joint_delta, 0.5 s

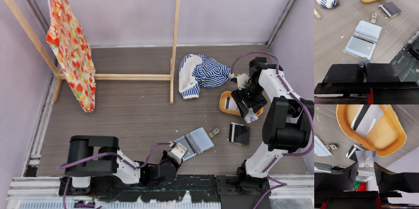R joints -8 98 72 -61 0 -32, 282 -358 91, 5 1 -100, 41 -91 1, 53. L joints -88 106 30 43 -40 -24, 110 -68 19, 66 -63 -42, -67 -74 5, 0. Camera -172 0 960, 50 2 -87, 0 -100 -3

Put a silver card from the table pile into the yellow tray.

R521653616507495051497 L502505501467509497500
